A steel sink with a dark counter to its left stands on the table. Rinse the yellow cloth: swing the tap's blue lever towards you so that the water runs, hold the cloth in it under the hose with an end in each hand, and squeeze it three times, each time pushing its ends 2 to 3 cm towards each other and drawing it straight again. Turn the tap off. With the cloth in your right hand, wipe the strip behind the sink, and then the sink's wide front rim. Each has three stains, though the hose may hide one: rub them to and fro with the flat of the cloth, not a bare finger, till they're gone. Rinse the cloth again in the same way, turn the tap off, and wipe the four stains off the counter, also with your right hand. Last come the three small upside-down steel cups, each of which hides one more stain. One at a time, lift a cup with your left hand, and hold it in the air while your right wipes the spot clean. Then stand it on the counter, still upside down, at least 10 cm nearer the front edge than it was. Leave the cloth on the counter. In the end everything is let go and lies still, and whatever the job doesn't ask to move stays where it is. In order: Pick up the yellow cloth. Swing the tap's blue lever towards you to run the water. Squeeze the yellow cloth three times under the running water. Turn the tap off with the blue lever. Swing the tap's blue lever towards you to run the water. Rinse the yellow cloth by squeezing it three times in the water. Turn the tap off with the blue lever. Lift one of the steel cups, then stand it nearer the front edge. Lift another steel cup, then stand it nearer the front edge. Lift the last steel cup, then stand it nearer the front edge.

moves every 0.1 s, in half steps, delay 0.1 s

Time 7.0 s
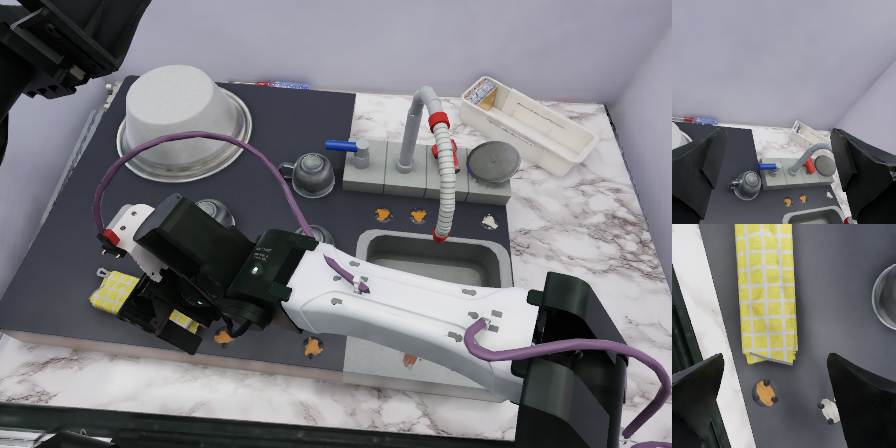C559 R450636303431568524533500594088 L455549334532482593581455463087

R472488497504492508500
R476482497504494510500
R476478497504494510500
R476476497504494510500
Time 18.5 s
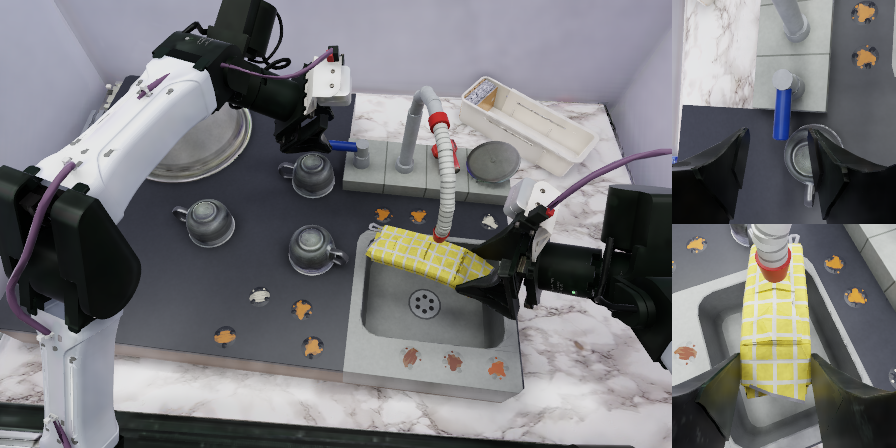C559 R546630313419541541544500590057 L500625369581558514498527404048

R500504494 L500494500
R502504496 L500494500
R502504496 L500494500
R500504498 L500494500
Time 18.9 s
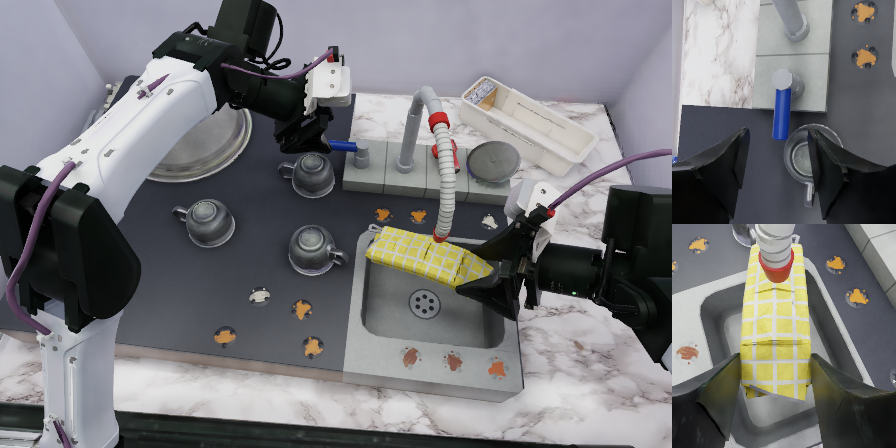C559 R546630313418541540544500590057 L500625369581558514498527404048

L500494500
L500494500
L500494500
L500494500
L500494498
L502494498
L502494498
L500496500
L500496500
L500496500
R504500502 L504504502
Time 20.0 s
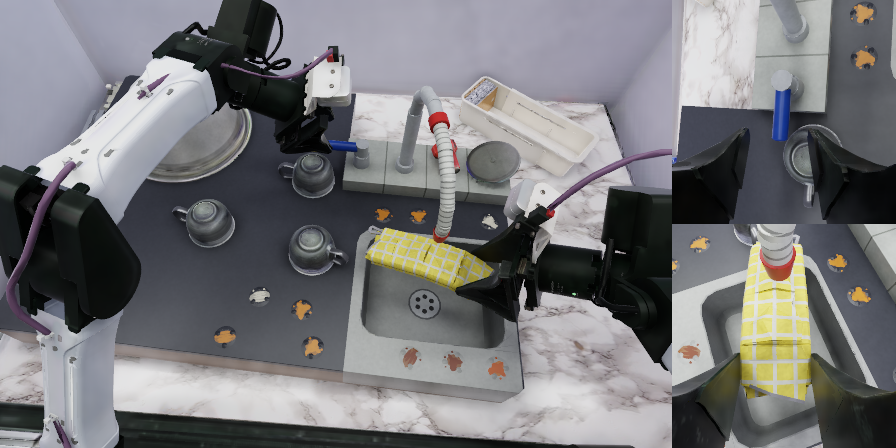C559 R546630313418542540544501590057 L500625369581557514497527404048

R506500502502502502490 L506510504
R510498502502500506490 L510530507
R514498501504500508490 L517548513
R512496499504498510490 L521566515500500502493
R506498494504496510490 L525576515498500502493
R498500492504494508490 L521570513496500502491
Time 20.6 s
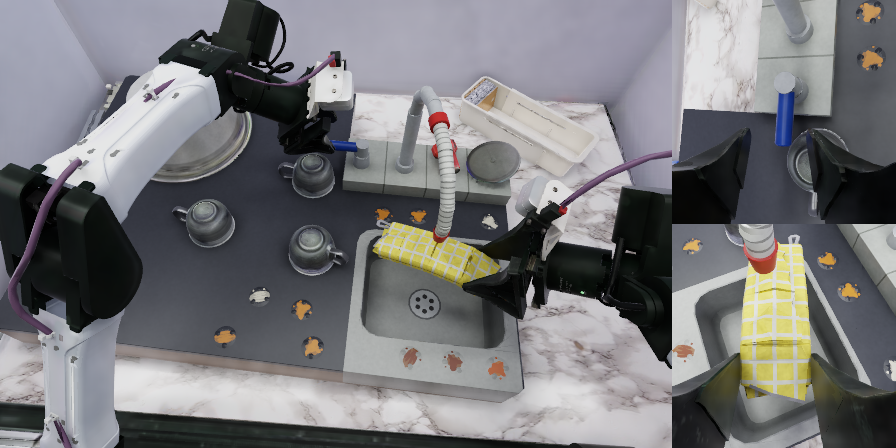C559 R548629314419540543547501588057 L502628370581556514497529404044

R496502492504494506490 L515562513
R496504492502494504490 L506544510
R496506492502494504490 L504532506
R496506492502496504490 L502526502
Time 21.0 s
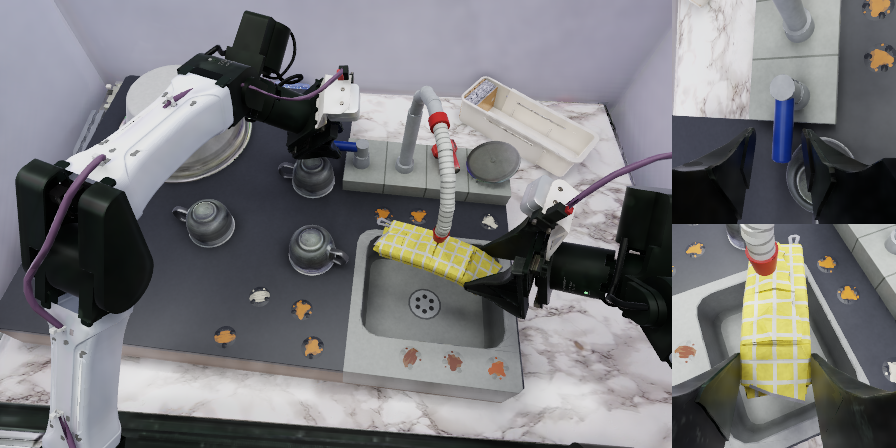C559 R549629314418538543546501589057 L504633372582556514496529404038

R496508494 L502528500496496502500
R498508494 L502528500496496502500
R500504498 L500528500494496502500
L500520500496496502500
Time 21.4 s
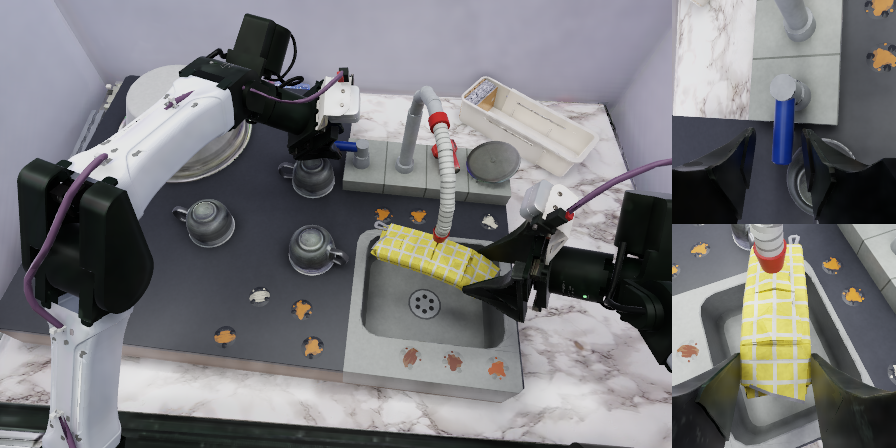C559 R548629313417537541545501589057 L504635372582556514496529404038

L500512502
L500512502498498504462
L498508502498498504462
L498504502500498504476
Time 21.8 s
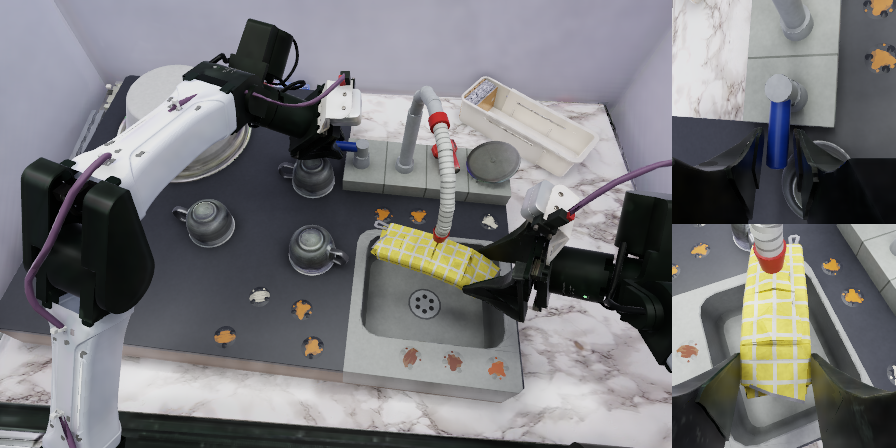C559 R548629313417536542545501589057 L504636372582556513497528404021

L496504502500498502482
L496504502500498502482
L498504502500498502482
L498504500498494502490
L498504500498488502490
L498504494494474502490
L498504490492462502490
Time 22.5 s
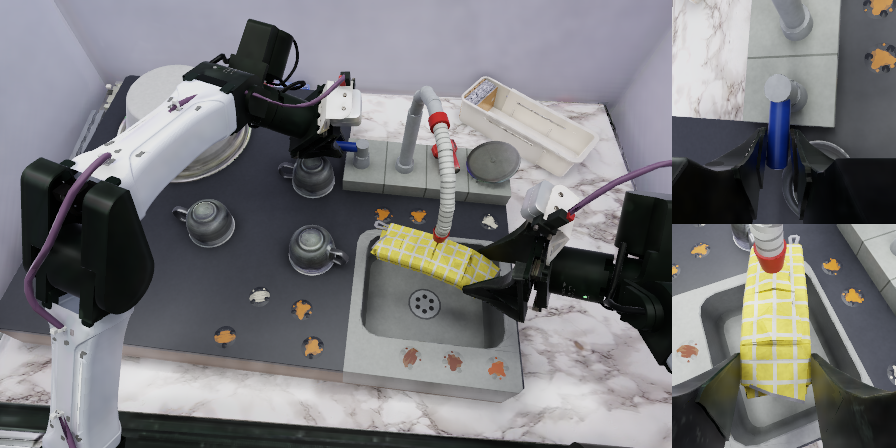C559 R548629313417536542545501589057 L504636371581556514498528404018

L497504486488450501490
L499504484484442501490
L501504482480436499490
L503504478478432497490
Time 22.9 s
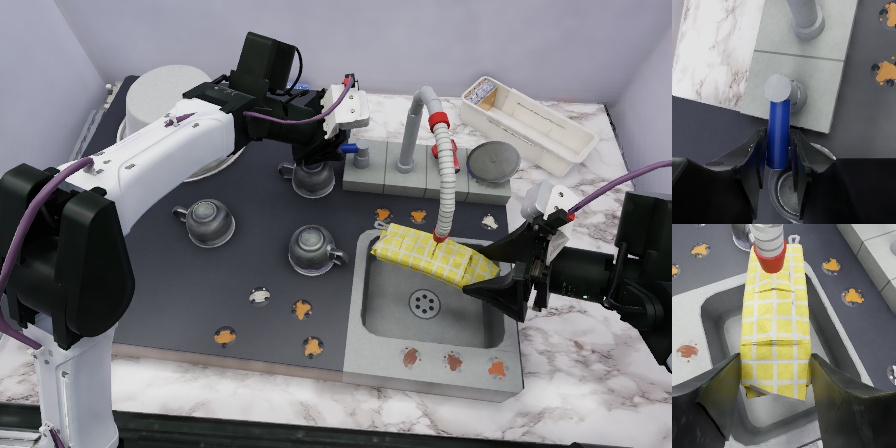C559 R548629313417536542545501589057 L505636370577557529515527405018

L505506478478432493490
L505504478478434491490
L505504482480448491490
L507504482481450489490
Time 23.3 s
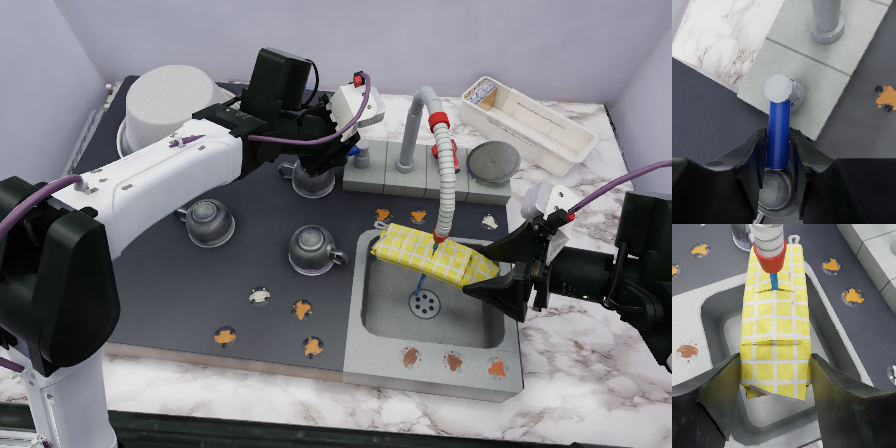C559 R548629313417536542545501589057 L505636368567559546541523412018

L509504480481448487490
L509504482485456487490
L507504484485462487490
L509504484487466487490
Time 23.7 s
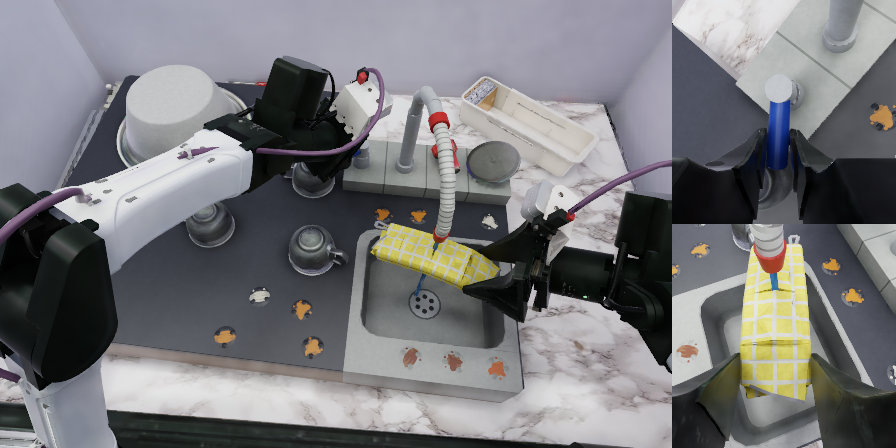C559 R548629313417536542545501589057 L506636367558560556558519420018

L507504486489474489490
L505504488492482490490
L505504488492488490490
L505504490494492492490
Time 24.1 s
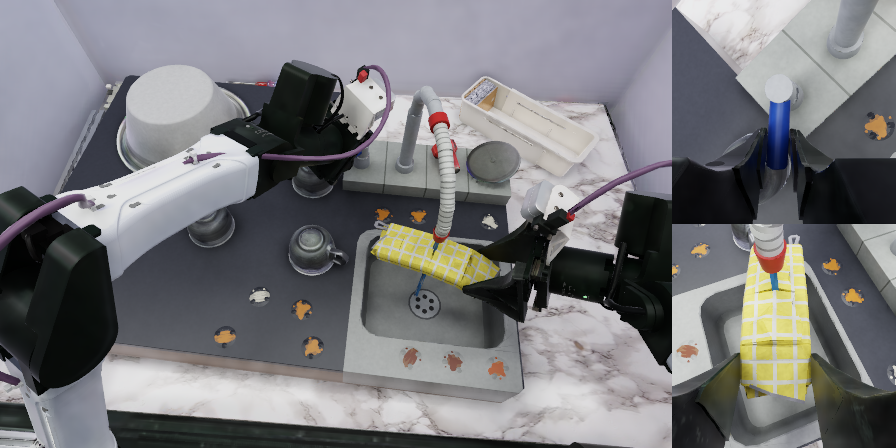C559 R548629313417536542545501589057 L506636366553560560565516426018

L504504490494492492490
L505504490494494492490
L505504490494494492490
L505504490494494492490
L504504492494496494514
L502502494496498494500
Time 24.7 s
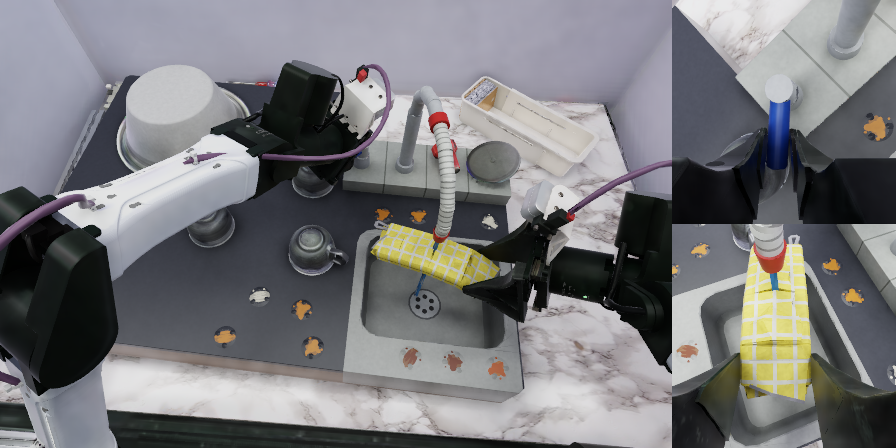C559 R548629313417536542545501589057 L506636366553560560566516426018

L500502496496500494519
L496498502500506498508
L496480502502508498508
L494468498504508500500
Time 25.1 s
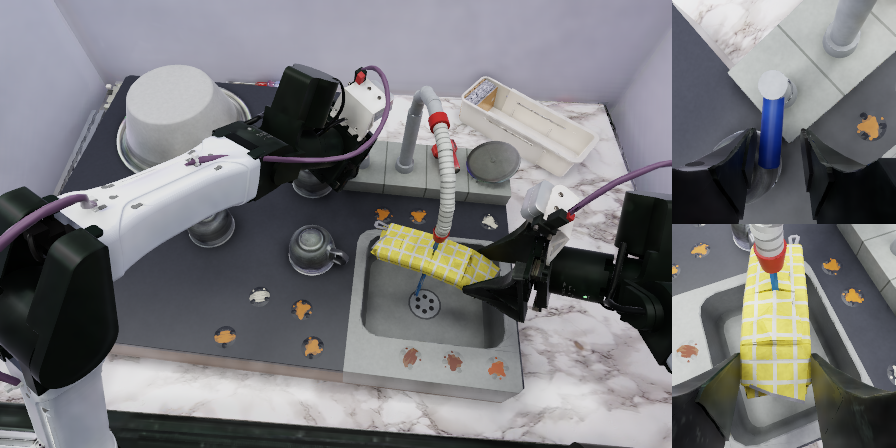C559 R548629313417536542545501589057 L507638365553561559567512427037

L487442487504516498511
L481416479504522496509
L473394471506536492512
L465370472509546488507
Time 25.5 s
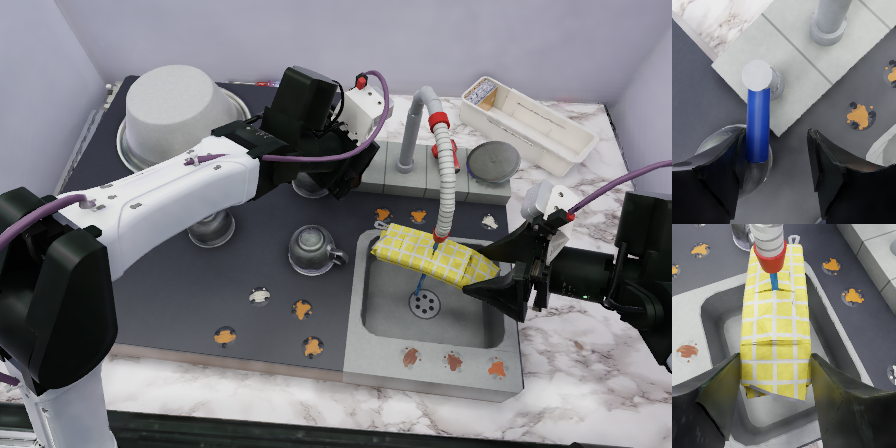C559 R548629313417536542545501589057 L506639362556564553564507423049

L464364470511556483509
L468374466511564483505
L474394455509568484508
L479410445507570484505
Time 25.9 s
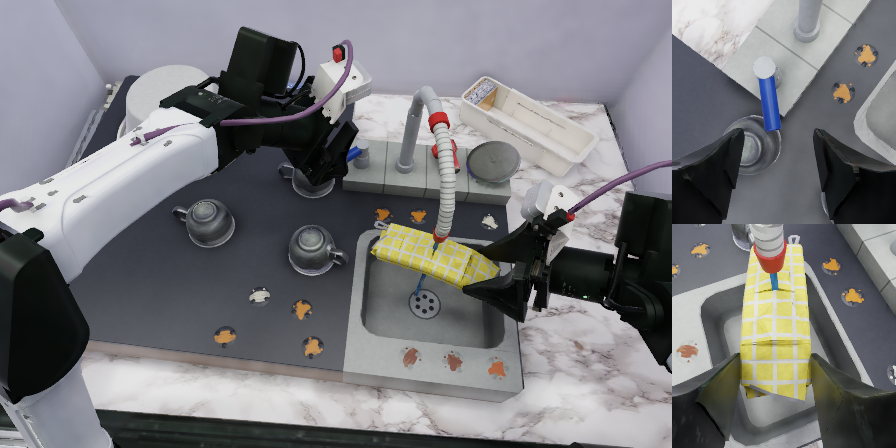C559 R548629313417536542545501589057 L501626360569560540548503413059

L487422437505572484508
L495430432505572482505
L506450428505572480509
L514476425499572482506
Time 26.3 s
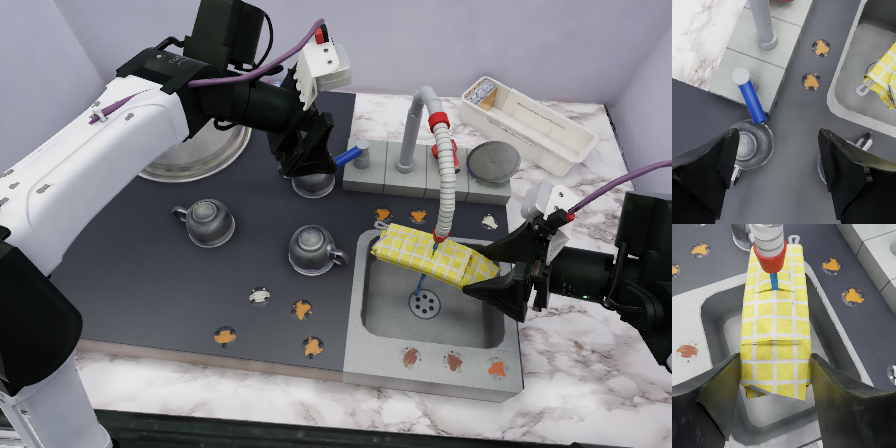C559 R548629313417536542545501589057 L500616354582554519522501403068

L524502421497570482509
L532506418497568480505
L542510410497568478509
L546504414499564476506
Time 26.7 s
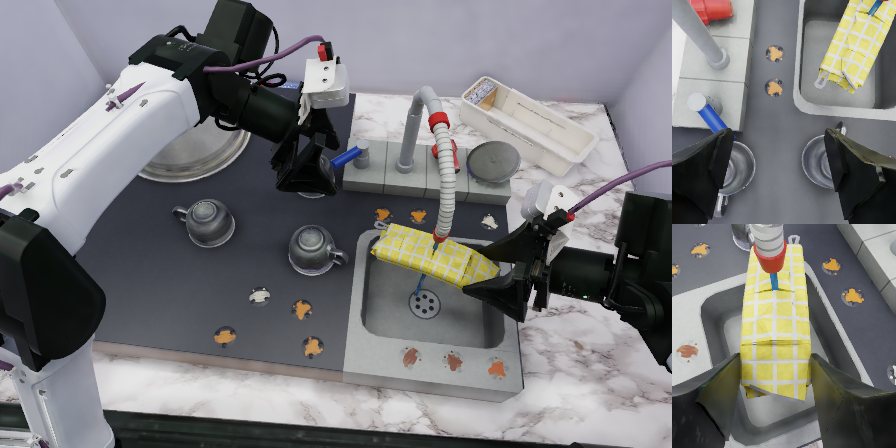C559 R548629313417536542545501589057 L503618347586551497498497400077

L542494426501552478500
L535498434499542478505
L523494447499534480500
L522494457501530480500
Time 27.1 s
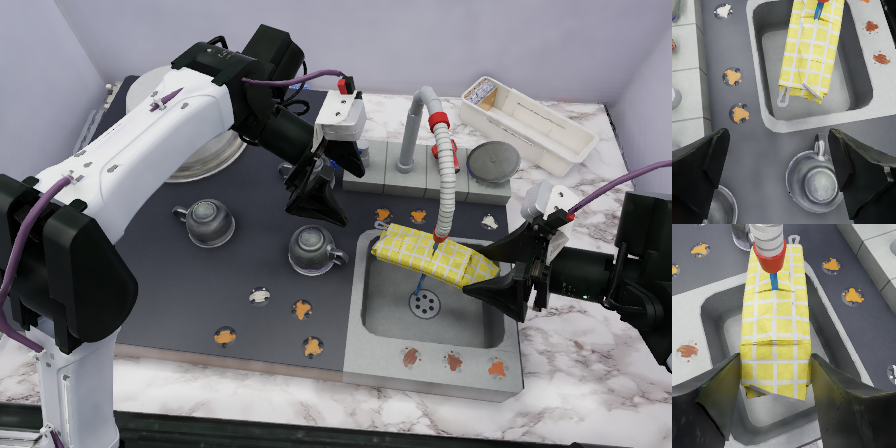C559 R548629313417537542545501589057 L509623337584547474473495404083

L520494463499526482500
L516492465499522482500
L513482473499518482500
L509480478501514484500
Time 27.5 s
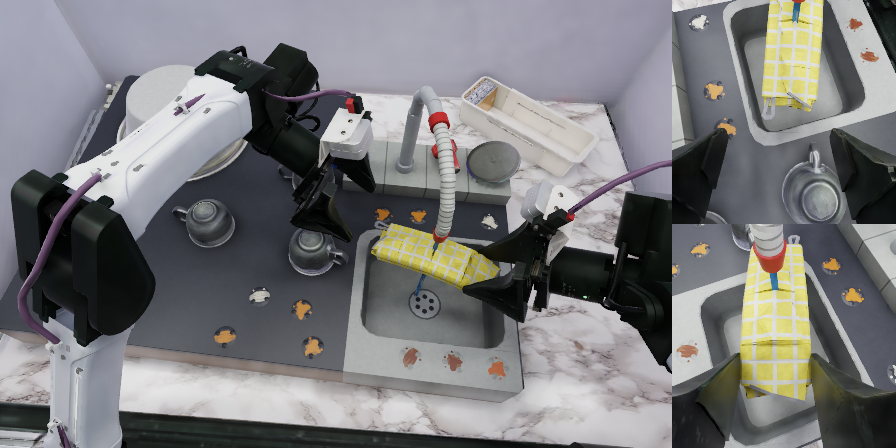C559 R548630313417537542545501589057 L512627333582545464463495407086

L509482482501512484500
L509486480499512484500
L509490480497512484500
L507494480495510486500
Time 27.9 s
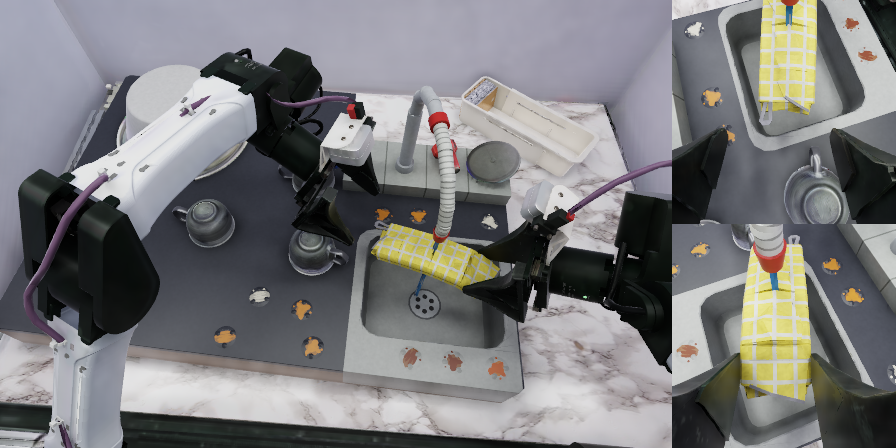C559 R548630313417537542545501589057 L513628332582544462459497409086

L505490482495508486500
L503484482495508488500
L503482484495506488500
L503482484495506488500
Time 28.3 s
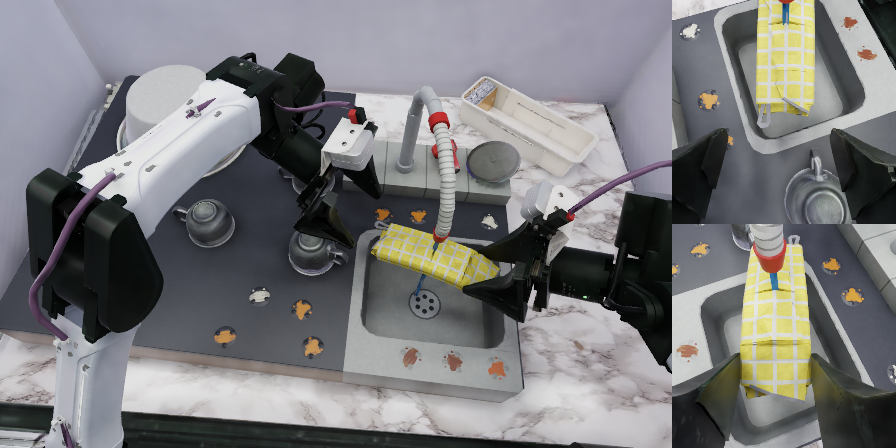C559 R548630313417537542545501589057 L513629331581543461458497409086

L503480486495506488500
L503480486497506488500
L503482488497504488500
L504484492498502490500
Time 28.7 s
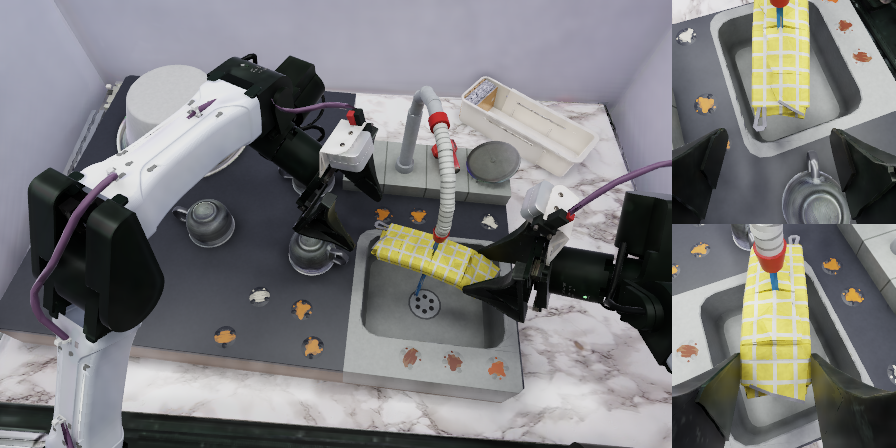C559 R548630313417537542545501589057 L513628330581541459456497410086

L502488496500502494500
L498492498
L498496500
L498496502
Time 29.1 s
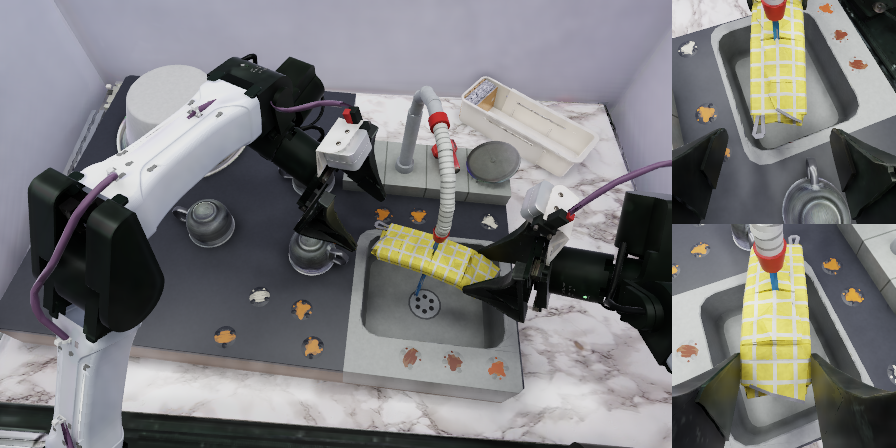C559 R548630313417537542545501589057 L514627329582538458455498411086

L498496504
L498496504
L498498504
hold
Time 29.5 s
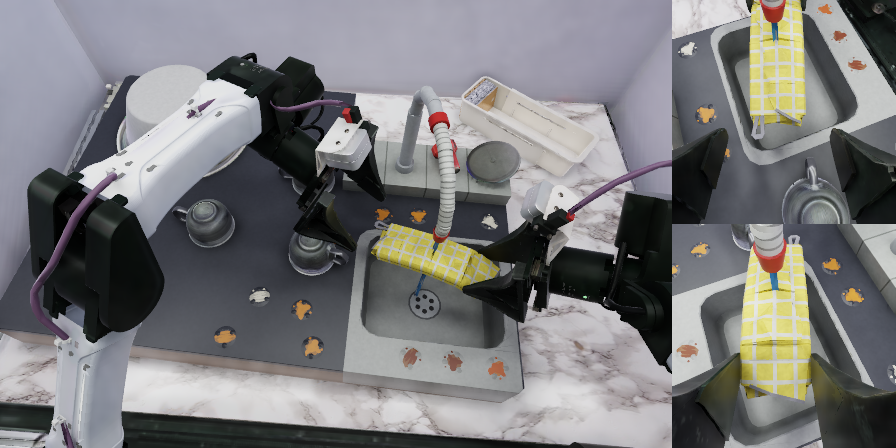C559 R548630313417537542545501589057 L514627329582538458455499411086

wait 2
L504504500
L506506498
L516512493
L523518489
L531526482
L537522480
